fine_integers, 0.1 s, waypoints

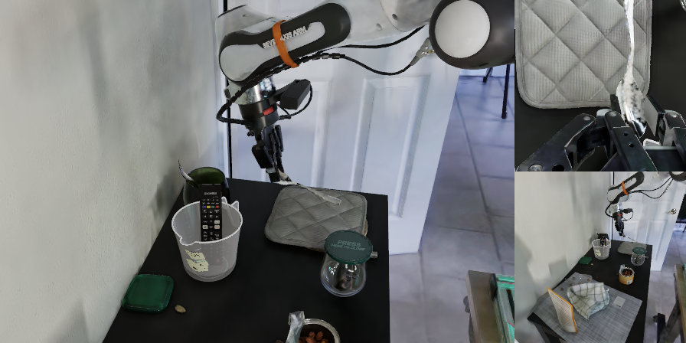R 538 -338 134, -31 16 -94, 7 99 15, 31. Camera 378 588 785, 18 -80 -57, -98 -21 0
53794,-33805,13413,-663,-28120,-2287,3061

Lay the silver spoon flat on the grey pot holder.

49459,-32704,7413,717,-26442,-2508,25
